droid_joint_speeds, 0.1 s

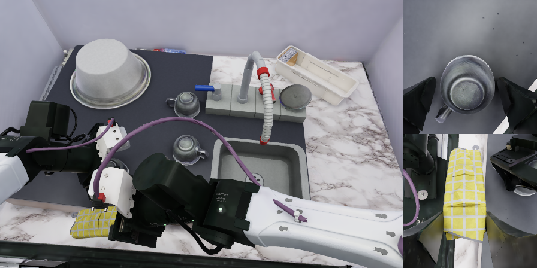R joints 70 94 68 -7 -15 -10, 122 147 178, 2 85 -53, 100 -2 -1, 58. L joints -2 73 47 -42 34 52, 255 227 107, 29 -57 -77, -88 -47 2, 87. Camera 3 1 695, 52 1 -85, 1 -100 0

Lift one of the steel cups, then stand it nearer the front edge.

[0.00, 0.00, 0.00, 0.00, 0.00, 0.00, 0.81, 0.00, -0.02, 0.65, -0.64, 0.00, 0.00, 0.00]
